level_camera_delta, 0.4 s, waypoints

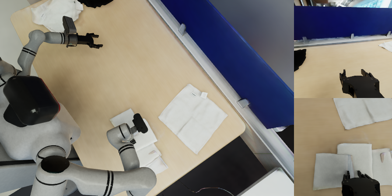R -82 1035 91, 6 100 3, 51 0 -86, 36. L -286 928 641, 73 59 34, 41 2 -91, 64. Camera 1069, 0 96 30, 100 0 0

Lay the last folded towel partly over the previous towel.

R517452485499500501514
